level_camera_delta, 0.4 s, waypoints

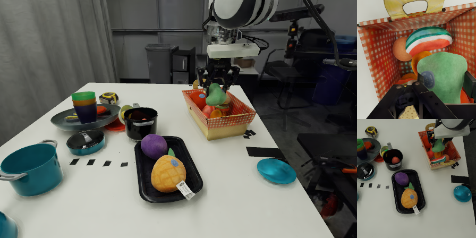R 127 260 644, 0 100 0, -99 0 -14, 55. Camera 399, 0 48 88, 100 0 0

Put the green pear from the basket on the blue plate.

R499499503500500500460
